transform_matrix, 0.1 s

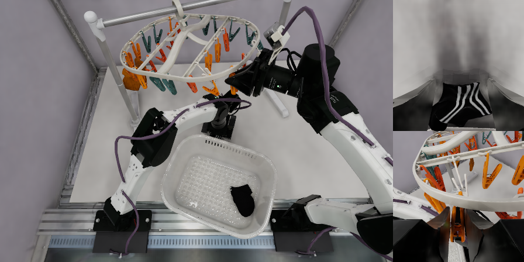R 305 -65 403, 49 87 -5, 84 -49 -24, 15. L 339 -37 16, 27 -8 -96, -30 -95 -1, 67. Camera -113 10 856, 49 4 -87, 0 -100 -4
right matrix: 0.235 0.838 0.492 0.305 -0.073 -0.490 0.869 -0.065 0.969 -0.240 -0.054 0.403; gripper: 0.015
left matrix: 0.914 -0.302 0.271 0.339 -0.291 -0.953 -0.080 -0.037 0.282 -0.006 -0.959 0.016; gripper: 0.067

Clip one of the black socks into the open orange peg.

right matrix: 0.237 0.839 0.491 0.305 -0.073 -0.488 0.870 -0.065 0.969 -0.241 -0.055 0.403; gripper: 0.000
left matrix: 0.914 -0.303 0.271 0.340 -0.292 -0.953 -0.080 -0.036 0.283 -0.006 -0.959 0.022; gripper: 0.066
